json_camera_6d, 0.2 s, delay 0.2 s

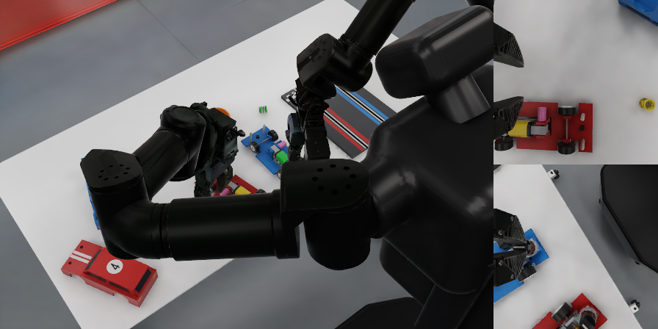R 130 4 1420, -2 60 80, -99 7 -8, 7. L -72 73 1334, -2 61 79, 63 -61 48, 39. Camera 1170, -1 -62 -78
{"right": {"position": [0.130, 0.004, 1.420], "rotation": [0.103, 0.796, -0.596, -0.994, 0.072, -0.076], "gripper": 0.007}, "left": {"position": [-0.072, 0.073, 1.334], "rotation": [-0.776, -0.511, 0.370, 0.630, -0.608, 0.482], "gripper": 0.039}}

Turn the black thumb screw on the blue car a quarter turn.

{"right": {"position": [0.135, 0.001, 1.423], "rotation": [0.667, 0.600, -0.442, -0.745, 0.531, -0.403], "gripper": 0.000}, "left": {"position": [-0.073, 0.073, 1.334], "rotation": [-0.776, -0.510, 0.370, 0.630, -0.609, 0.482], "gripper": 0.040}}
